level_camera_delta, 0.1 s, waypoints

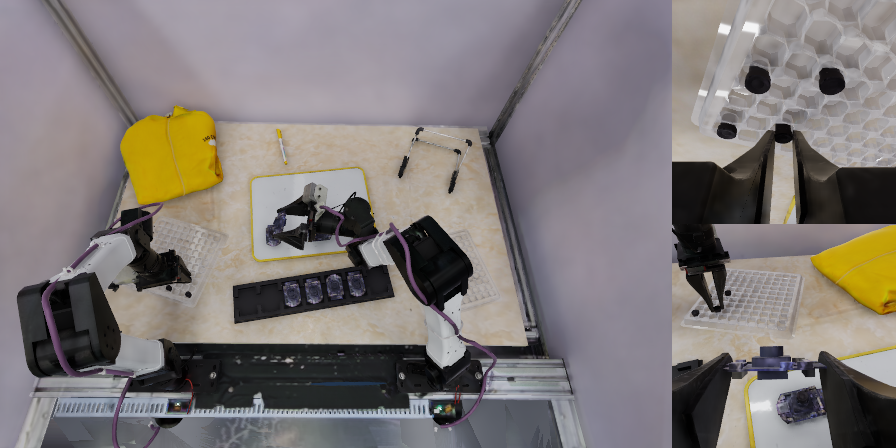R -120 782 409, -99 -8 10, 10 1 100, 64. L -370 903 312, 1 100 1, -23 -1 97, 13. Camera 931, 2 89 46, 100 -2 0

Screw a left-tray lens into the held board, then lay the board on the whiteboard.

R500500501501500501459 L500476504511501502487
